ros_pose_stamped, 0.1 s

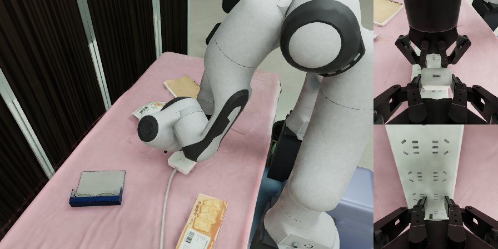R 381 74 50, 9 34 -94, -98 21 -2, 32. L 385 120 100, -13 -62 -77, -98 22 -2, 48. Camera 148 724 827, 28 -66 -69, -92 -39 0
right_pose: {position: {x: 0.3814, y: 0.0744, z: 0.0499}, orientation: {x: -0.620, y: 0.764, z: 0.104, w: 0.144}}
right_gripper: {position: 0.0322}
left_pose: {position: {x: 0.3850, y: 0.1197, z: 0.1003}, orientation: {x: 0.586, y: -0.736, z: 0.218, w: 0.259}}
left_gripper: {position: 0.0476}

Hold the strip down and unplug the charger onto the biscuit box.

right_pose: {position: {x: 0.3752, y: 0.0665, z: 0.0368}, orientation: {x: -0.620, y: 0.765, z: 0.111, w: 0.134}}
right_gripper: {position: 0.0321}
left_pose: {position: {x: 0.3743, y: 0.1236, z: 0.1195}, orientation: {x: 0.590, y: -0.732, z: 0.215, w: 0.266}}
left_gripper: {position: 0.0076}
